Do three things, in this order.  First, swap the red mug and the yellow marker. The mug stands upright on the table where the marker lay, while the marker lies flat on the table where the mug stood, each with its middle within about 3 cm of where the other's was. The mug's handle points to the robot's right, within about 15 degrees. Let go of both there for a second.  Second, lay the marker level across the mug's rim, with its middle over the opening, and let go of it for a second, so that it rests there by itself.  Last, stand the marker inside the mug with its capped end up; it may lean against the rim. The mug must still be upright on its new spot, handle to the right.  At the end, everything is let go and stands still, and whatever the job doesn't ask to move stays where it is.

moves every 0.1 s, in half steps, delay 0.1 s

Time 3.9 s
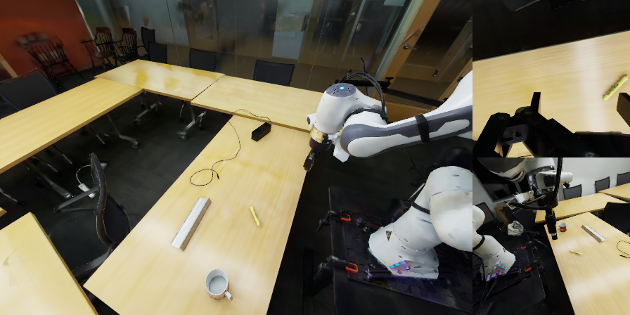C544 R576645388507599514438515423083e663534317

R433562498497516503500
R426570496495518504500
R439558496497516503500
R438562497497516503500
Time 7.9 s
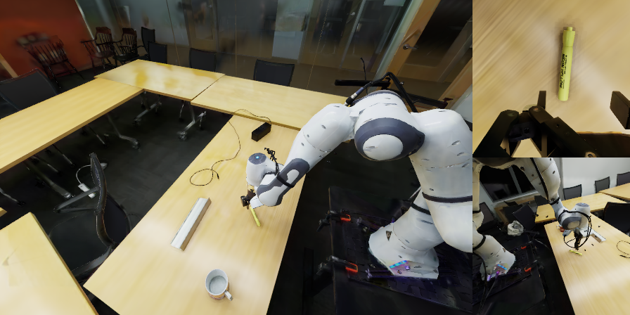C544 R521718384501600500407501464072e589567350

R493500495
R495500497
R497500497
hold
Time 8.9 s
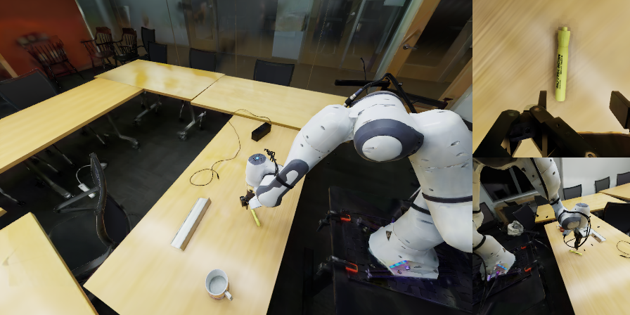C544 R519719383500600500406500466069e588568350

R524566485500502500491
R523576484500502500491
R520574486
R512558490
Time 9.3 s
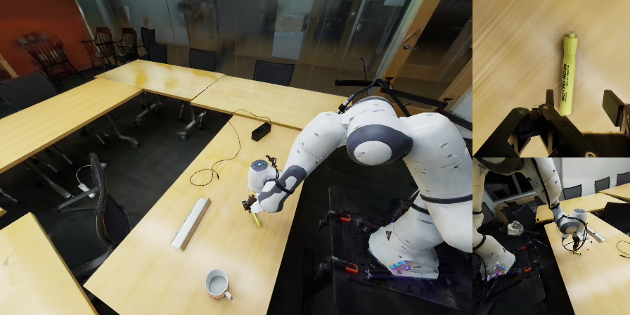C544 R522728382500600500406500467056e586572351

R505546496
R497534500
R494528502
R494526502
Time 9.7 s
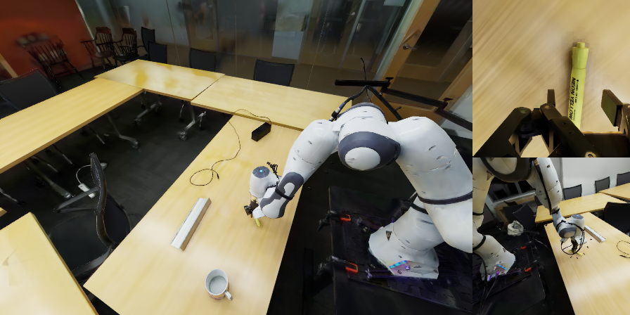C544 R524735381500600500406500467055e583577352

R494524502
R496522501
R496520501
R496518501
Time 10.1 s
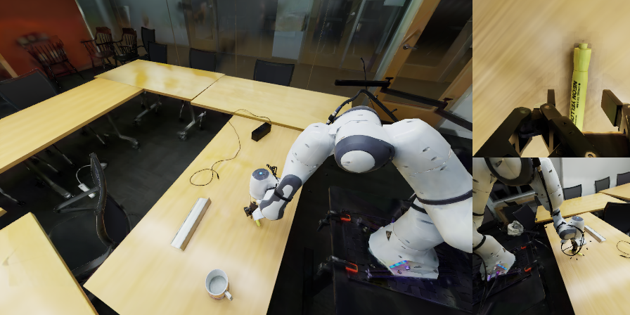C544 R524739381500600500406500467055e582580353

R496514501
R496512501
R496508501
R496506501
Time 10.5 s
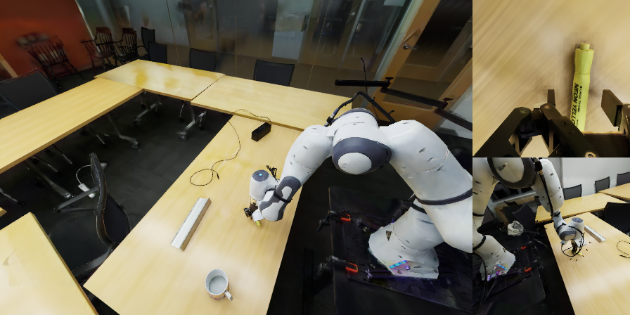C544 R524741381500600500406500467055e581582353

R496504501
R497502500
hold
hold
R497500500500500500460
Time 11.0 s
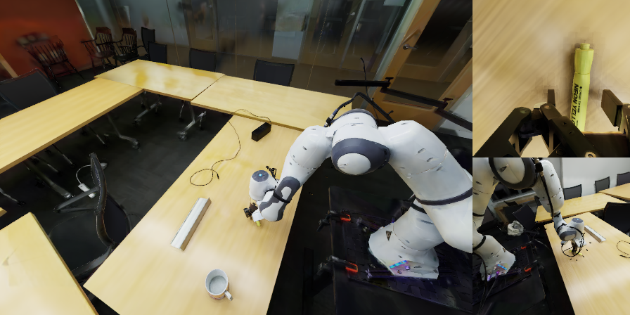C544 R524741381500600500406500467055e581582353

R497500500500500500460
R499500498500500500460
R499500498500500500460
R502500499500500500469
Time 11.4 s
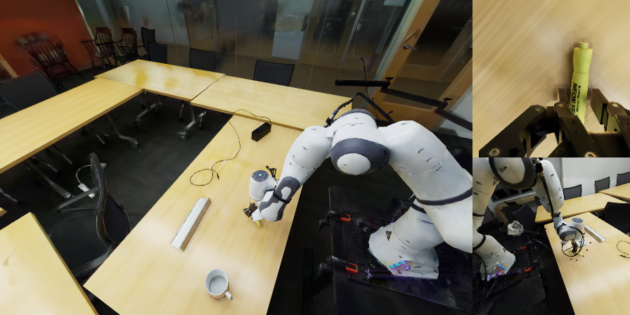C544 R523741381499600500406499467027e581583353

R500500500500500500478
R500500500500500500486
R500500500500500500486
R500500500500500500486
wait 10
R500486500
R500472500
R495448488500504500490
R491422476500510500490
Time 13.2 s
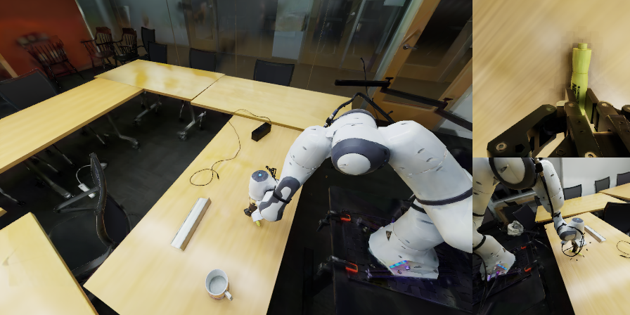C544 R523741381499600500405499467015e581582353

R482424450499512498490
R481434427499514496490
R481450412499514493490
R482466408499512493490
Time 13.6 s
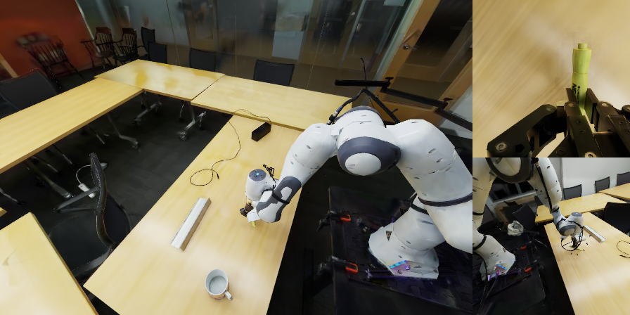C544 R516734375496600500404497473015e581578348

R482476410499512493490
R480480417499512493490
R491482445499510493490
R485482448500510494490
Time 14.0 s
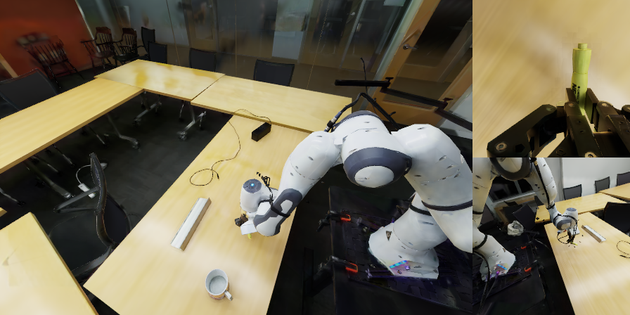C544 R511732360497600500402497478015e579577339

R479484447502510493490
R473484437502512493490
R469494429500512494490
R469504432500512494490
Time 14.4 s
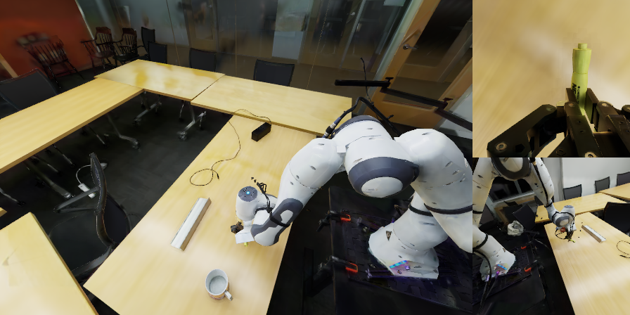C544 R506731350497600500401497483015e577577333

R476510447500512494490
R484526469502510493490
R491534486502510493490
R495536497502508493490
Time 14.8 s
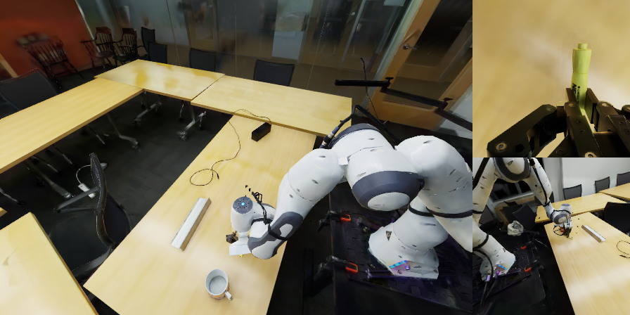C544 R502732340497600500401497489015e576579327

R498534504500506494490
R501530507500504494490
R501524507500504494490
R501516507
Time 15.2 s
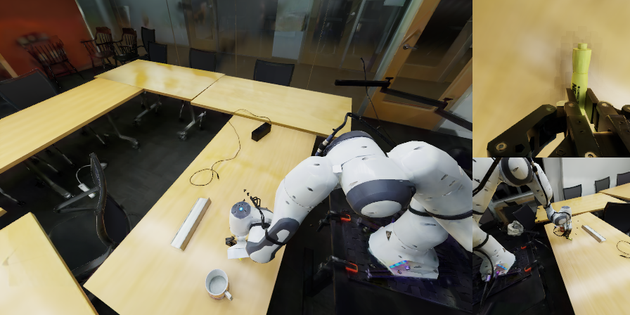C544 R501737339498600500400498491015e574584326

R501512507
R501512507
R504512507
R504510507
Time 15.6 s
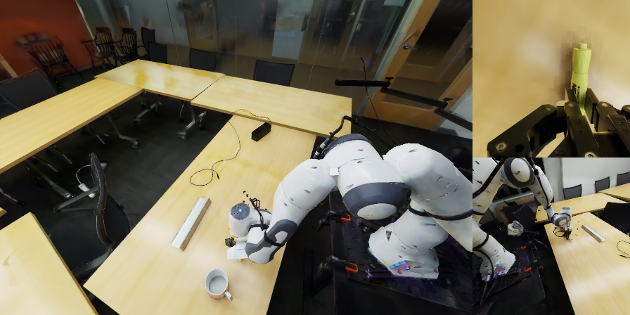C544 R501740339498600500400498492015e573586326

R504508507
R504506507
R504502507
R504500507
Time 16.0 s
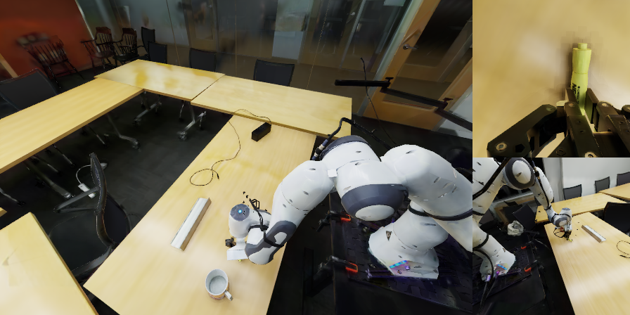C544 R501741339498600500400498492015e572587326

R504500507
R504500507
R504500507
R504500505
R504500502
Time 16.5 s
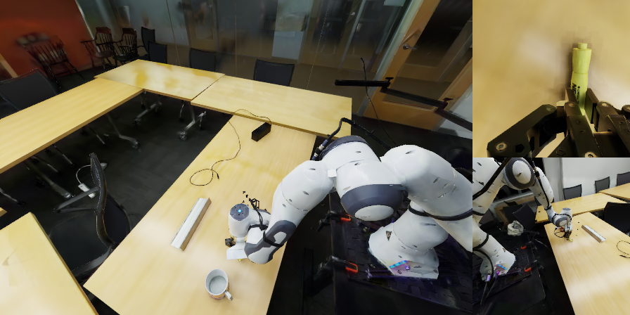C544 R501741339499600500400499493015e572587326

hold
hold
R502500499500500500540
R502498499500500500540
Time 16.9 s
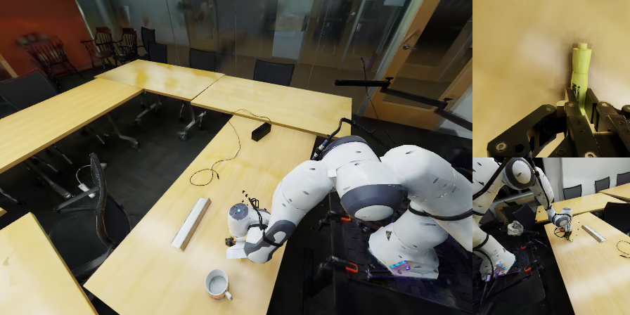C544 R501741340500600500400500493016e572587326

R502498499500500500540
R500498500500500500539
R500498500500500500530
R500498500500500500520
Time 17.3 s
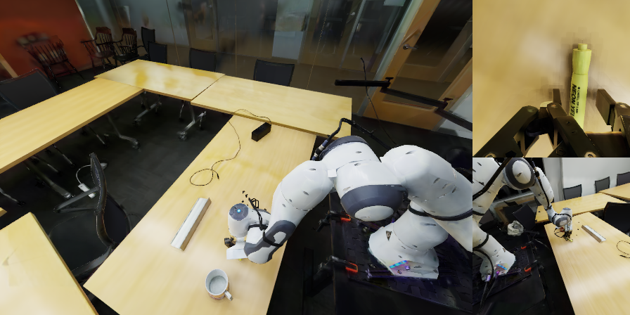C544 R501741340500600500400500493048e572587326

R500484500500500500512
R500470500
R500440500500498500500
R502412499500494500500
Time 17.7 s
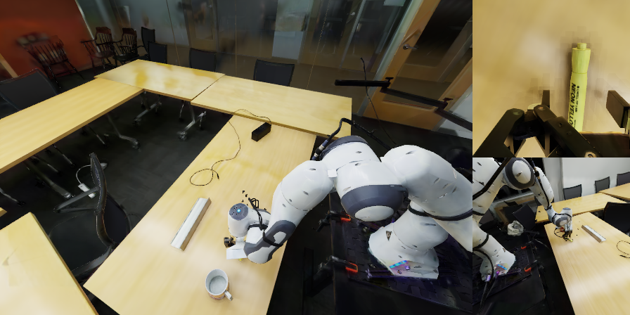C544 R501740340500600500400500493065e573586326

R505374496500486497500
R512346493500478494500
R502338472501468492500
R493340451501462492500
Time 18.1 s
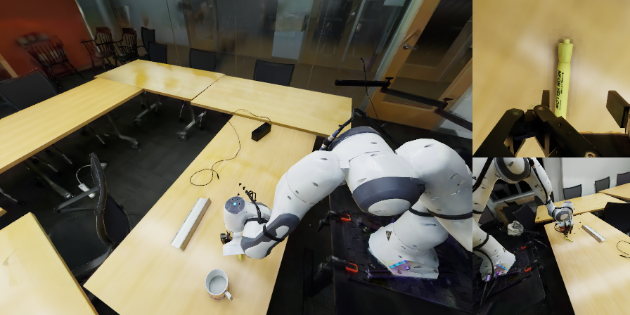C544 R498726339501600500401501488065e576578324

R483382433502462493500
R475422424503466495500
R467458423502468496500
R472482448502476496500
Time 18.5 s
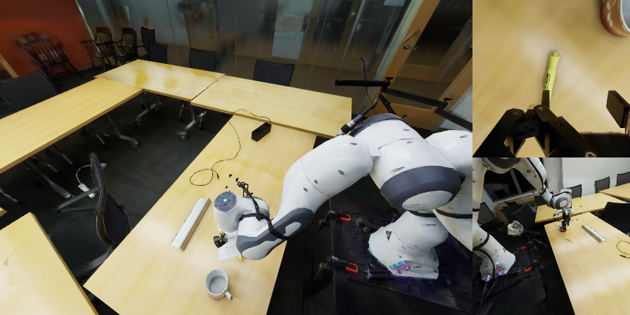C544 R494708329504600501404504474065e582568321

R463494450502478496500
R455500449502478496500
R444504437500476497500
R451506447502480499500
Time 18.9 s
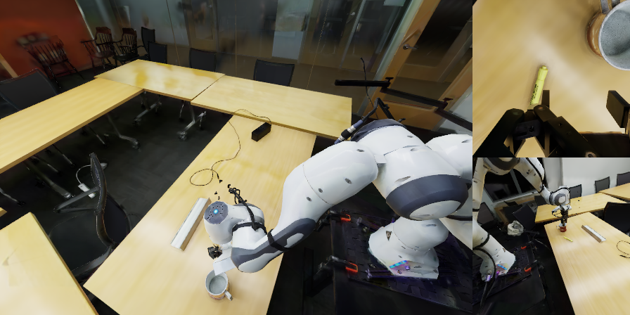C544 R490706319506600502406506466065e581570317

R448508444502478499500
R444506443502478499500
R438504435502476499500
R449506452502482499500
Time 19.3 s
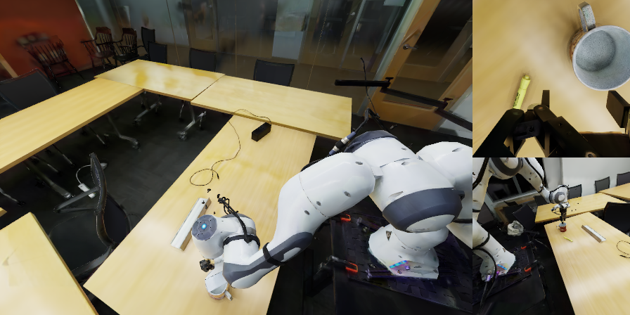C544 R484705310507600503409508459065e578575313

R449506452502482499500
R451508457502482499500
R451506457502482499500
R457506468502484499500
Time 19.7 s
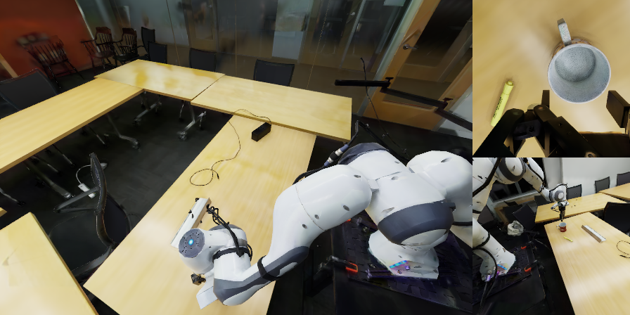C544 R478705301508600504412509453065e576580310

R461506472502486499500
R466506479500486500500
R469506482500488500500
R472506485500488500500
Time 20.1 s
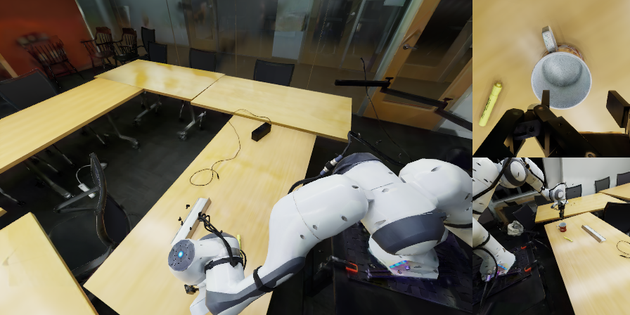C544 R474705295508600505414510450065e574585308

R477506491500490500500
R478506492500490500500
R479504494500490500500
R481504493500490500500
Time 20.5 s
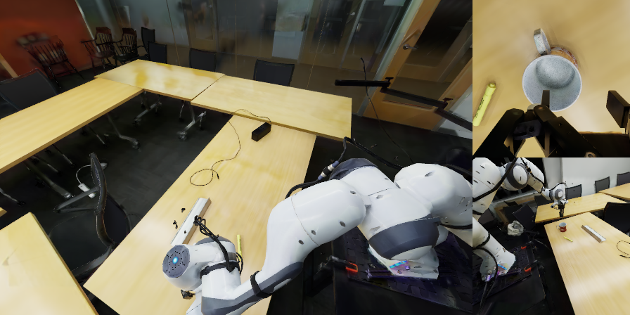C544 R472705293509599506415510448065e573588307

R482504494500490500500
R483504496500490500500
R486504499500492500500
R487504503498492501500
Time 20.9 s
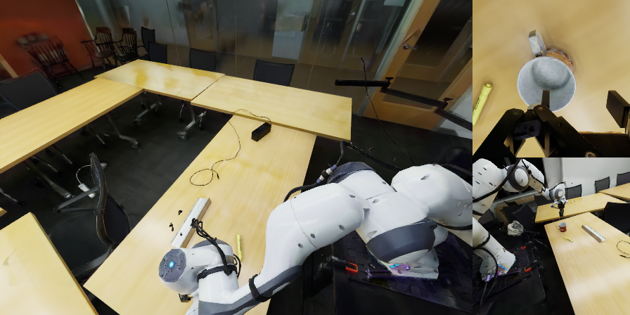C544 R470705291509599506416511447065e573591306

R490504506498492501500
R492504506498494501500
R492504506498494501500
R492504506498494501500
R492504506
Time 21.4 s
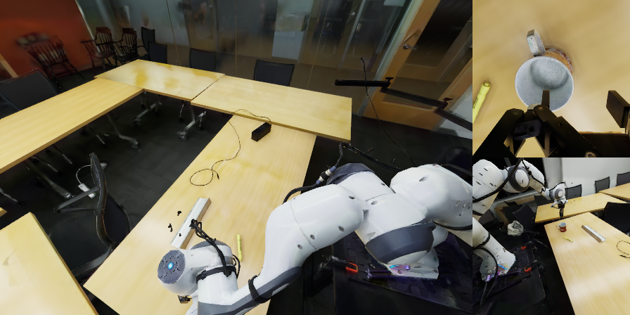C544 R470705291509599506417511446065e572591306

R494502505
R495502504
hold
hold
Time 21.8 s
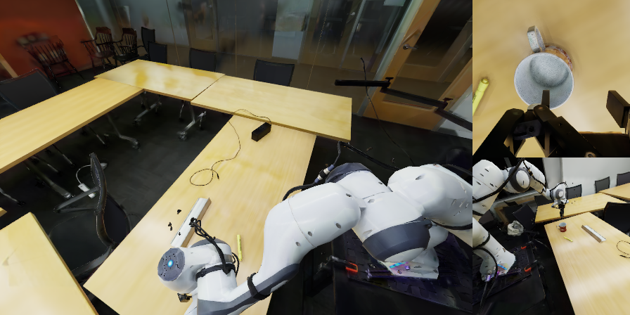C544 R469706292508599506418510444065e572592307

hold
hold
hold
hold
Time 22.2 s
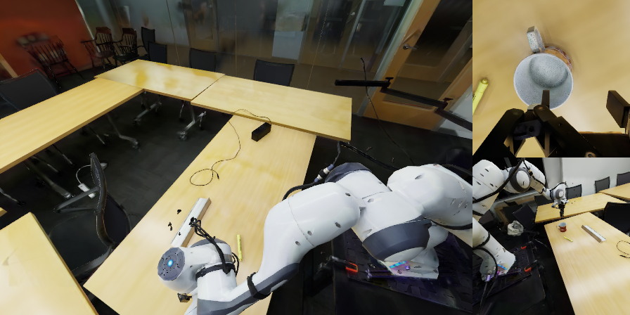C544 R469706291508599505418510444065e572592307

hold
R498514504
R500528506
R501556510
R502572514
R499568514
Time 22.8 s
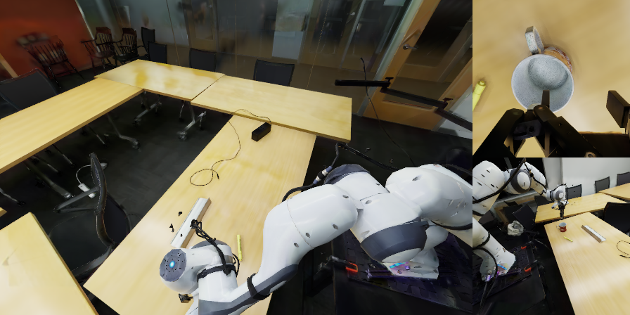C544 R470710292508600505418510444065e571594307

R497562513
R495552509
R495542507
R494528505
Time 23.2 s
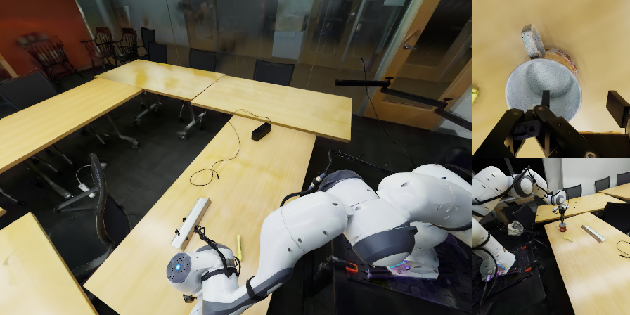C544 R471720293509599505418510444065e570600307

R494522505
R495518507
R495518507
R497516505
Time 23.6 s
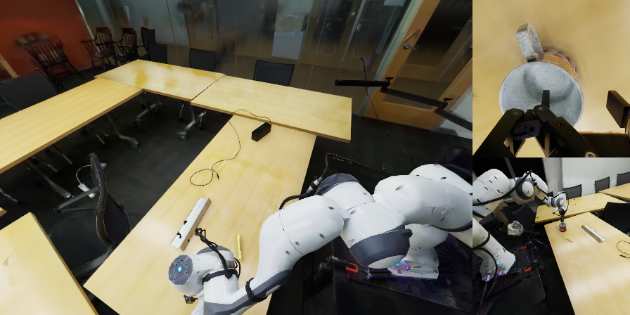C544 R470723293508600505418510444065e570603307

R497518505
R497518505
R497516505
R497514505
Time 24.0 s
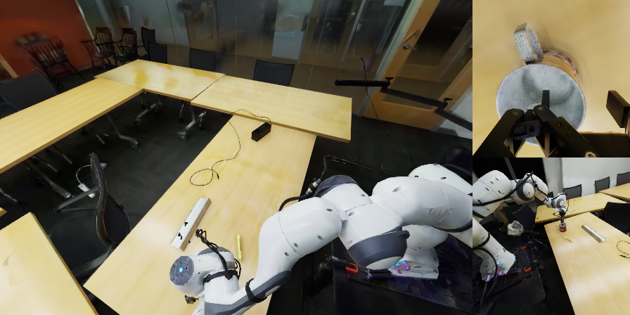C544 R471726293508600505418510444065e569604307

R497510505
R497506505
R497502505
R497502505
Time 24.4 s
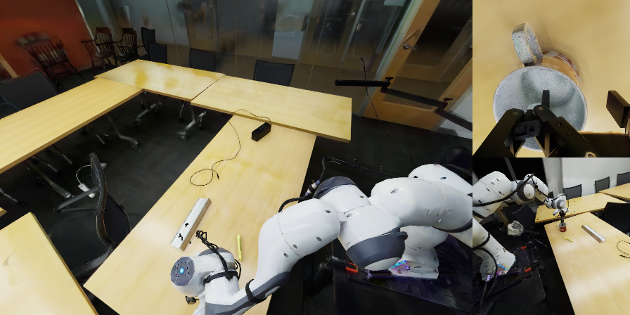C544 R471727293508600505418510444065e569605307

R497500505
R498500504
R498500504
hold
